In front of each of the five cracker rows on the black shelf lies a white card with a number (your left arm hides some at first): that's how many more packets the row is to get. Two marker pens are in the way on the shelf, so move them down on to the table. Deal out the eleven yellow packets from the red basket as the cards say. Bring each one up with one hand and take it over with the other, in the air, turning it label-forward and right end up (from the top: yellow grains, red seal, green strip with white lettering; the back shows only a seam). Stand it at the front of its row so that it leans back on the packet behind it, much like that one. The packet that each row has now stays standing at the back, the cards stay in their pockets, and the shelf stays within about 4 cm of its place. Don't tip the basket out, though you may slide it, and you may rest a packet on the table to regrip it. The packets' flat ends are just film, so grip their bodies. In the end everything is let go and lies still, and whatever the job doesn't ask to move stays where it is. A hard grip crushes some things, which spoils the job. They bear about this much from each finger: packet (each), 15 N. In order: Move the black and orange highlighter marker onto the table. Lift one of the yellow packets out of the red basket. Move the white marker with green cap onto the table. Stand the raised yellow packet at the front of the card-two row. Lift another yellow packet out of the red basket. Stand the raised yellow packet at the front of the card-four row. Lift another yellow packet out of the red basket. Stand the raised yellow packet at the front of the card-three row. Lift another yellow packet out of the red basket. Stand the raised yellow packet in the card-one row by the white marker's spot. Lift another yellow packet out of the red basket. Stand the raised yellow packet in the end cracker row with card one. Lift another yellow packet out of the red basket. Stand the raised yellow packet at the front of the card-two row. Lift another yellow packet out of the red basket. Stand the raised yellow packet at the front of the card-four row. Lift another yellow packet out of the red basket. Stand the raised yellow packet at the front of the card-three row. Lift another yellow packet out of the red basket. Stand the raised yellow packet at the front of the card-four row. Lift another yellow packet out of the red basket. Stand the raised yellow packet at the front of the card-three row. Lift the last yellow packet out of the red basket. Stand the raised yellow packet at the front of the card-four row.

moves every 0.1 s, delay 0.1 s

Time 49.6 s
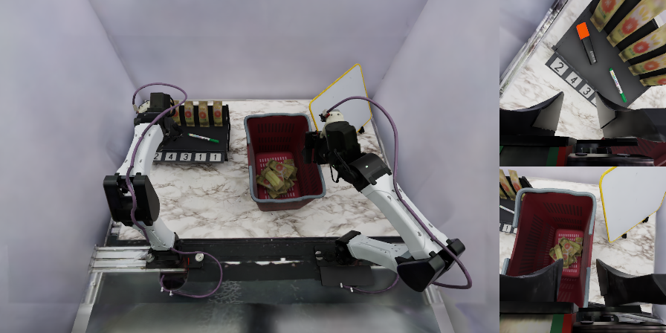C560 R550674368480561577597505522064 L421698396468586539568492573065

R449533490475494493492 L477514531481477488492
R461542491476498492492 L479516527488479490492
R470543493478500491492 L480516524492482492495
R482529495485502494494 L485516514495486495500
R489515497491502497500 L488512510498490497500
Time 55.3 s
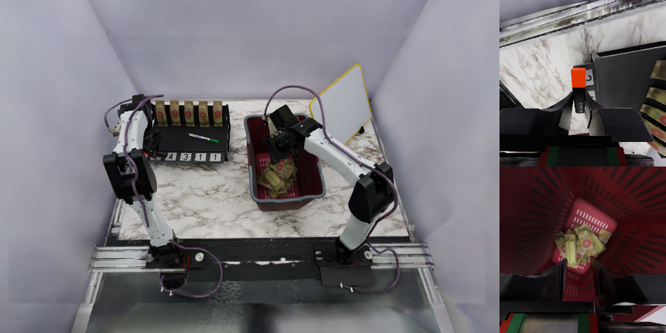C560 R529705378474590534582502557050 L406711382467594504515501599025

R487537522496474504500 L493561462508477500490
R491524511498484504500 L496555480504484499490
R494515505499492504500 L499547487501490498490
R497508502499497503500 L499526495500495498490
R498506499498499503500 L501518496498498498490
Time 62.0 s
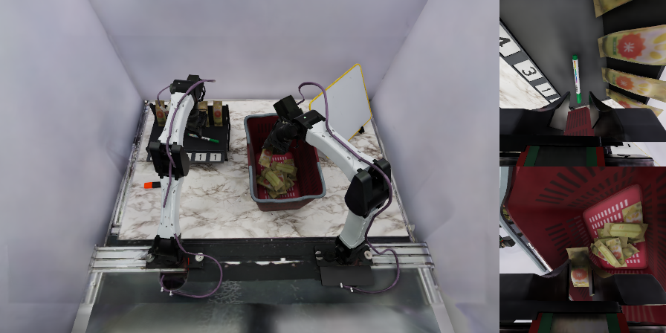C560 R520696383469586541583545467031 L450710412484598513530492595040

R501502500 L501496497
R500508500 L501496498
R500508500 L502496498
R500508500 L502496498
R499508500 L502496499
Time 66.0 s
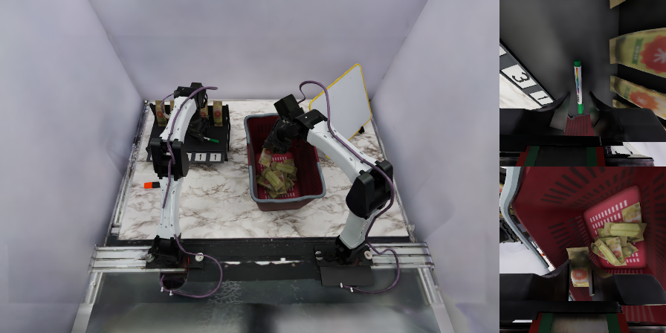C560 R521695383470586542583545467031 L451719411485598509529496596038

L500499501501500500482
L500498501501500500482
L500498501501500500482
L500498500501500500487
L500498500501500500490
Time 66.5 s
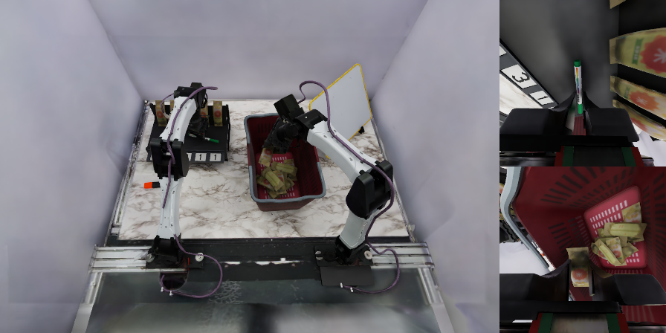C560 R520695383470586542583545467031 L451719411485598509529496596009

L500498500501500500492
L500491495500500500495
L499483489498500500495
L500472483498499500492
L501463477498498500492
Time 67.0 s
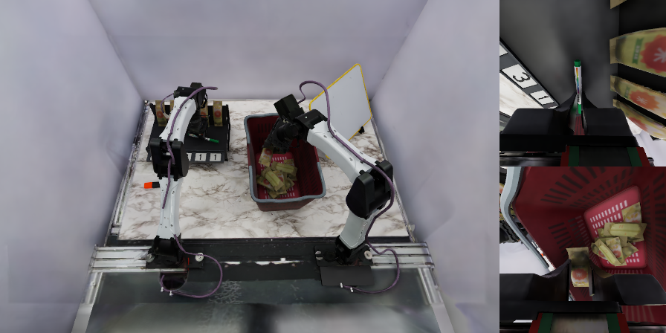C560 R520695383470586542583545467031 L451718410485598508529497596009

L507464469501495499492
L513470462503492498492
L517486444503490498492
L520498441506489497492
L520522441508487497492
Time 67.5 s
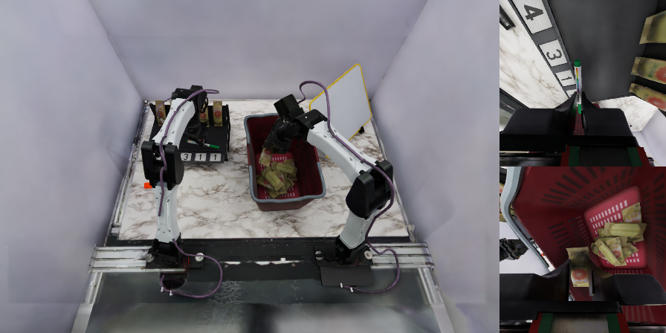C560 R520695383470586542583545467031 L454710393484599504524500597009

L520537447510486497492
L516552458509487497492
L513559467508489498492
L507549483505492500492
L502537491503495501492
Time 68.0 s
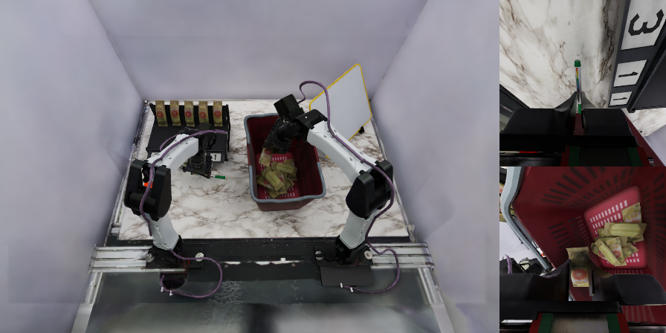C560 R520695383470586542583545467031 L460725366485599504514498599009

L500518502502497501492
L497510502
L497506500
L496506499498498502492
L496505498498498502492
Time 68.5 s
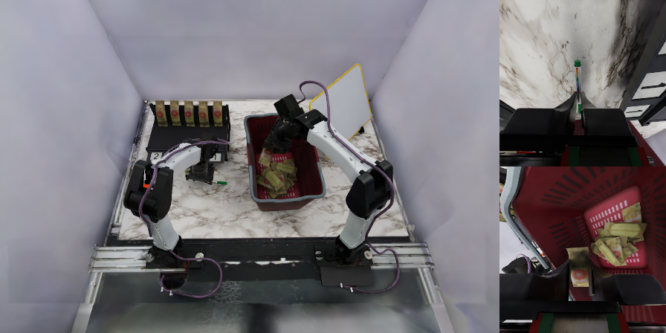C560 R520695383470586542583545467031 L461731364485599507512495599009

L496504498498499502492
L496504498498499502492
L496504498498499502492
L496504498498499502492
L496504498498499502492
L496504498498499502492
L496504498498499502492
L497504498498500502492
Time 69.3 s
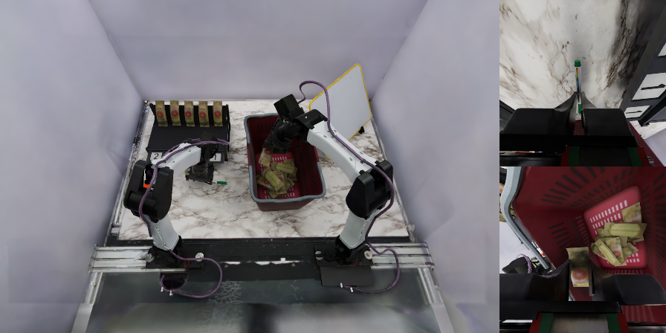C560 R520695383470586542583545467031 L460731364485599507511495599009

L498504498
L499502498
hold
hold
hold
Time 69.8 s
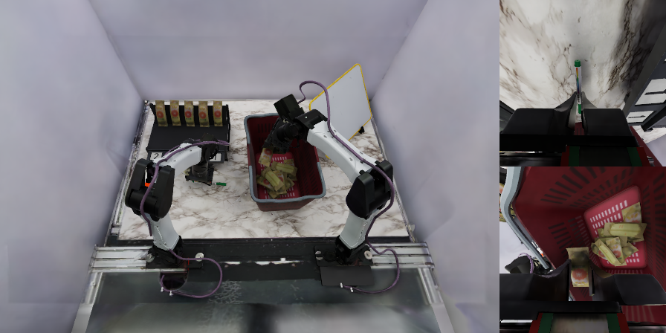C560 R520695383470586542583545467031 L460733364483598505511497599009

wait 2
R500495506503502501500 L501503502500500500506
R499489511505505502500 L501507504
R495471522512513506500 L501512503
R493453531518521509500 L501515503
R482436540526529515500 L501512503
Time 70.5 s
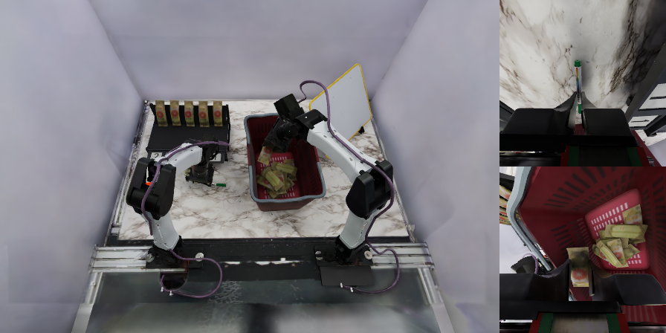C560 R520693386472584547580547464031 L460735364483598503511499599009

R472420546532533519500 L500510501
R464409545536536526500 L500506501
R462403543538537530500 L501505502501500499500
R467404540537538534500 L501502502
R473405538536538537500 L501500502
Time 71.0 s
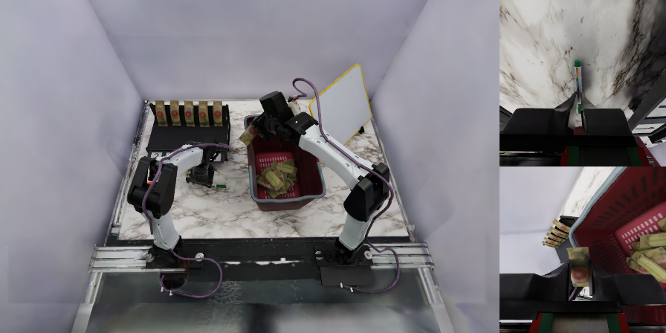C560 R507676397477560576558571461031 L459736363483598503511499599009

R479409532533537539500 L501495501500500500526
R482417526530535540500 L501491500500500500526
R484431514525528536500 L500476499500500500521
R486438504521522533500 L500462499
R492453499515514524500 L504439512511501498500
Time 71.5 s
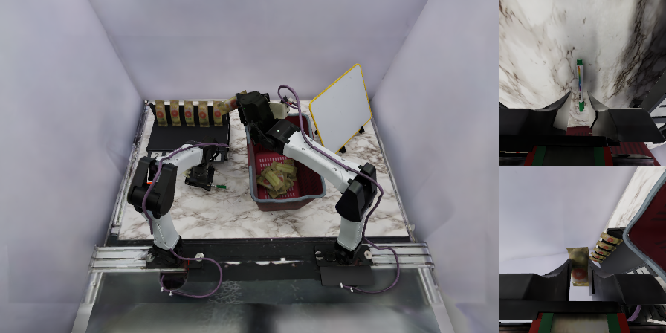C560 R494653404491525596514596476031 L459735362482598501511501599034

R496465498510509517500 L509422523522502496500
R500476500506505510500 L515404534537503494527
R502483502503504506500 L521395539547504492527
R501486501502502504500 L524391537551504491519
R500487501502502503500 L525387539553504490500
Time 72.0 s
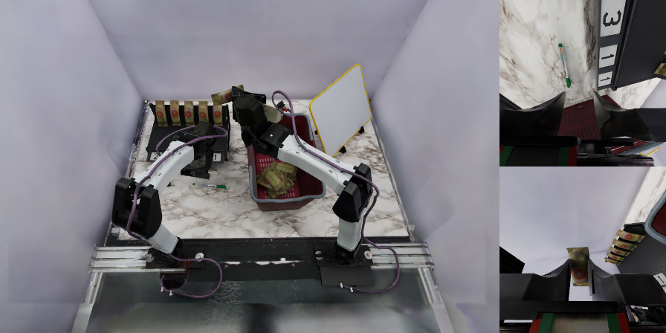C560 R492646403496516599499599484031 L462708369487594531513471595060

R501490501502502502500 L523384538553503489500
R501491501502502502500 L523380536554502488500
R500492500 L522376532554501486500
R500494500 L522371528554500485500
R500496499 L522375525551499484500
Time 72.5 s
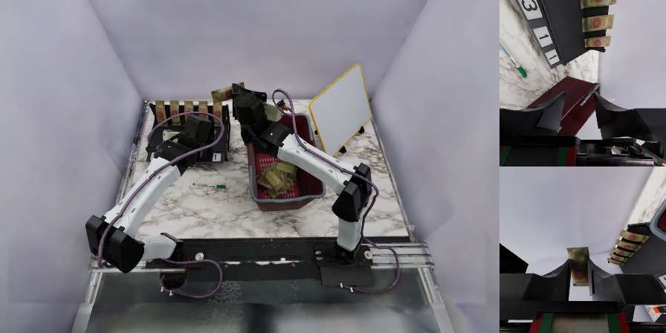C560 R492643404497514599497599486031 L470672379499560580509421560061

R501497498 L521379523548499484500
R502497498 L519400520539499486500
R503496498 L517418517532500487500
R503496497 L514442514522501491500
R503496498 L513462513514502494500
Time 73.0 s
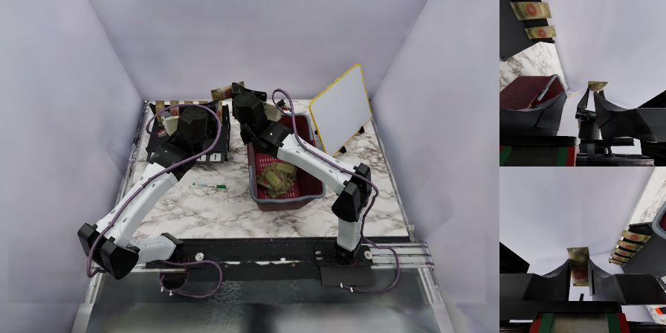C560 R492643404498514599497599486031 L476649386503530595499405530061

R503496498 L510473509510502496500
R503496498 L508475505509502497500
R503496498 L506473502509502496500
R503496498 L506472501509502496500
R503496498 L506472501509502496500
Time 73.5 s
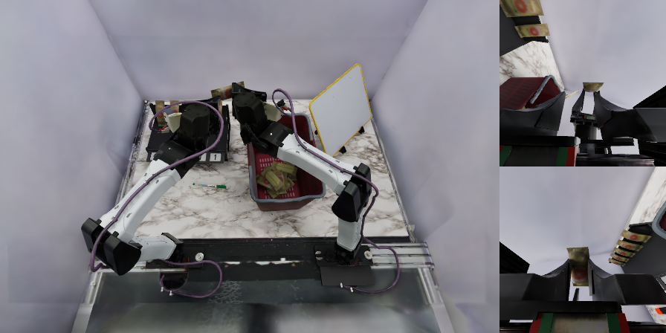C560 R492643404498514599497599486031 L477648388503528596498404528061

R503496498 L506472501509502496500
R503496497 L506473501509502496500
R503497498 L506475501509502496500
R502496498 L505481501507502497500
R502496498 L503488500504501498500
R502496498 L502493500
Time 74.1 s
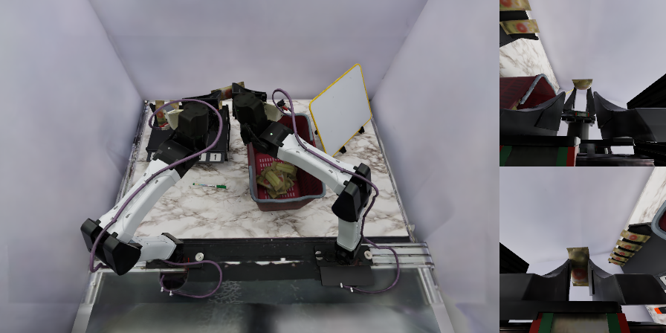C560 R492643404498514599497599486031 L479642389504521598496402522061

R502497498 L501497499
R501498499
L500504500
R498504501 L500504500
R498505501 L500504500
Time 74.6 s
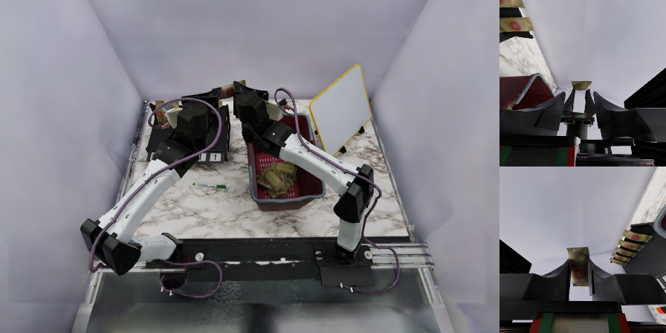C560 R493640403498513599496599487031 L479640389505519598495402520061

R498505501 L500504500
R498505501 L500503500
R498505501 L500504500
R498505501 L500503500
R498505501 L500504500
R498504501 L503504506498499501500
R498504501 L506505512496497502500
R498504501 L511503522497497502500
R498504501 L513499528498497501500
R498504501 L509499524
R498504501 L505498518
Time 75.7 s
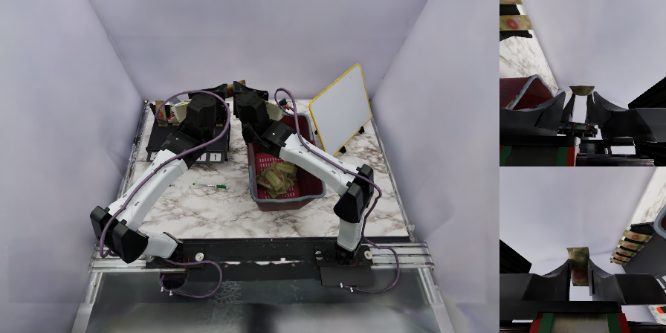C560 R493640403497513599496599487031 L483642396504523597497403523061

R499504501 L499497509501498499495
R499504501 L496493504501498499495
R499504501 L495492502502498498492
R499503501 L495492502502498498492
L495494502501498499492
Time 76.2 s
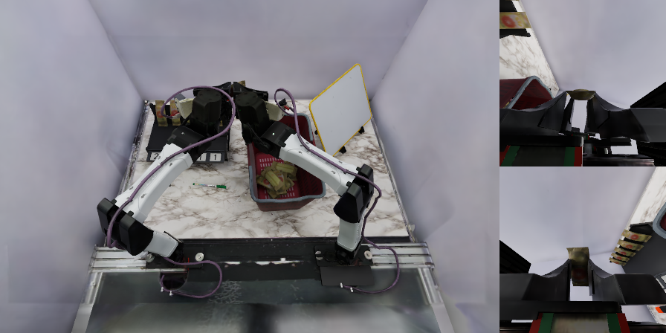C560 R493641403497514599496599486031 L485643398504523597497403524054

L495495502501498499492
L496495501501498499492
L497497501501498499492
L497499501500498499492
L497499501500499499492
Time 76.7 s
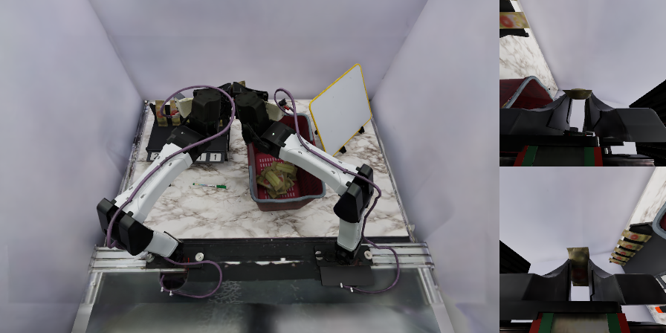C560 R493641403497514599497599486031 L485641398504523597497403523040

L498499501500499499492
L499499501500500500492
L498499501501500500492
L499499501501500500492
L499499501501500500492
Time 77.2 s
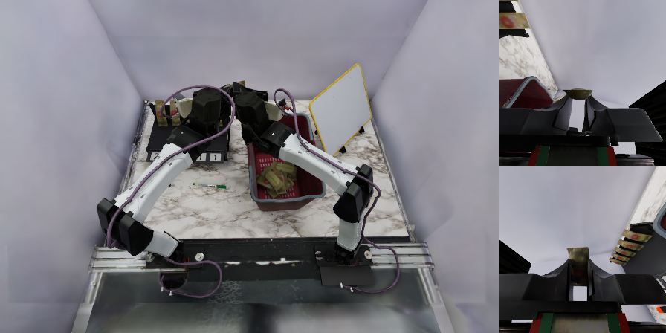C560 R493641403497513599496599486031 L485642398503523597496403523031

L499499501501500500495
L499499501501500500506
hold
hold
R502501499499500499522 L500498500
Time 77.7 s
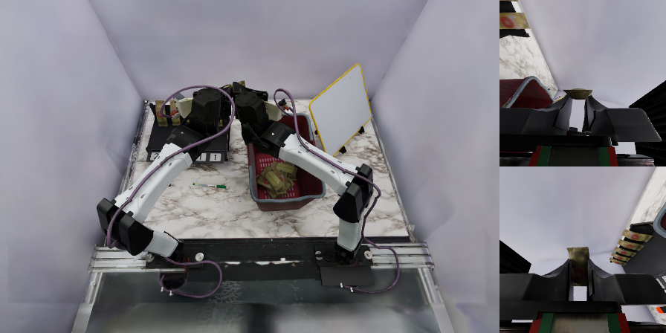C560 R493641403497513599496599487031 L485642398503523597496403523031

R504501497499500499522 L500497500
R507501491499501499517 L501498502501501501500
R510500485 L503501502500503502500
R513500471498498495500 L501508507497505505500
R515500458497495490500 L498512512495506507500
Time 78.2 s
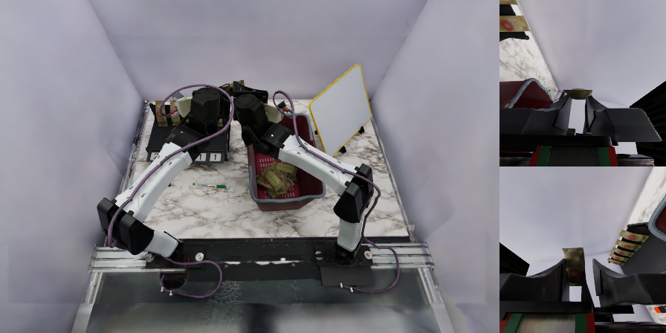C560 R493644402498515599497599485052 L484642400503523597498403523031

R517511456495489477500 L485524514490510518500
R521518462494484466500 L479537512484515530500
R529531467494479453500 L465554509476522542500
R532544466493473444500 L454567508470527550500
R538553466493470439500 L447572507468531552500
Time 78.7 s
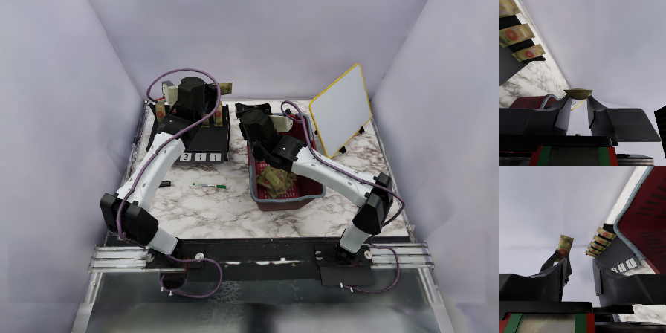C560 R497655388488526596531593479052 L470649408502534594523408532031

R541554468493468439500 L444574505467534550500
R540553468494466440500 L445573501468537546500
R538553467495463442500 L445569499470539543500
R535555467495460444500 L444566498472541539500
R533555467495457446500 L444563498473542537500
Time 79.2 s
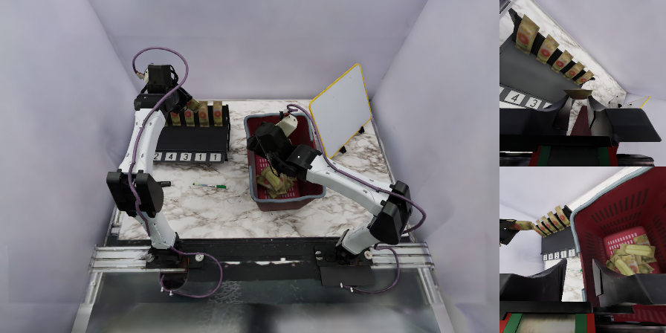C560 R512682375478552583592540499052 L437673417498565576579454541031

R529553471495455450500 L443560500476542533500
R525552473495454454500 L443559501477542531500
R522546478496457461500 L448555503480538525500
R519541483497461467500 L453551506483534521500
R516532491499472477500 L472540505487525514500
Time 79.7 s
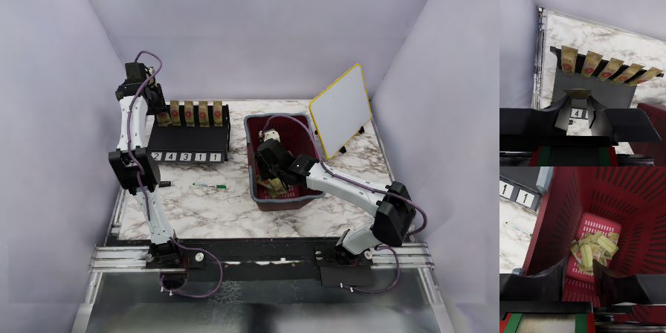C560 R521704364474573563588491546052 L408692425497579561599494513031

R513526497500481485500 L488530504491518508500
R509516502501491492500 L505517500494512502500
R505507506502496497500 L512506499496508499500
R500498508503499501500 L516501498497506497500
R499494508503500502500 L517502496497505497500
